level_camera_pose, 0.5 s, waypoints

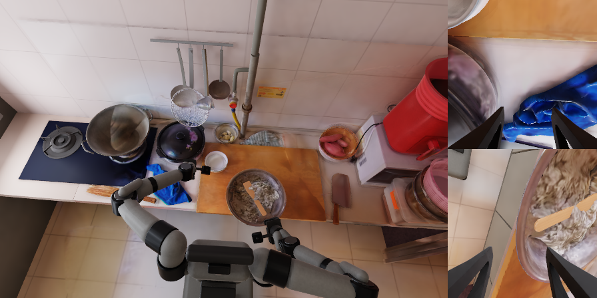R 234 1201 262, -14 88 45, -26 -47 84, 56. L -166 1215 543, -7 98 19, -7 19 -98, 47. Camera 1343, 1 87 49, 100 -2 0
R559800316486588545474453584056 L459804386493598519493519402047

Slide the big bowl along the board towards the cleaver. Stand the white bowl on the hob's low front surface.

L493800390501599516494516401042
